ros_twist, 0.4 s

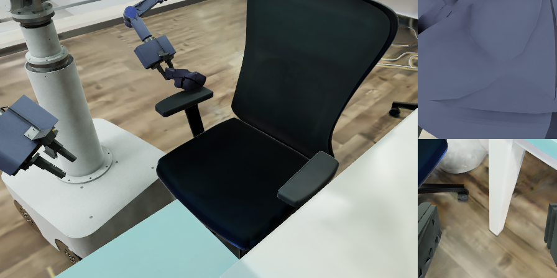R 374 -299 875, 63 34 -70, 48 -88 1, 41. L 72 345 705, 71 -4 -71, -7 -100 -1, 42. Camera 906 -510 1353, -46 62 -64, 80 60 0

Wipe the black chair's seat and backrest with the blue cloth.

right_twist: {linear: {x: 0.000, y: 0.000, z: 0.000}, angular: {x: 0.00, y: 0.00, z: 0.00}}
right_gripper: {position: 0.041}
left_twist: {linear: {x: 0.000, y: 0.001, z: -0.014}, angular: {x: 0.00, y: 0.00, z: 0.00}}
left_gripper: {position: 0.030}
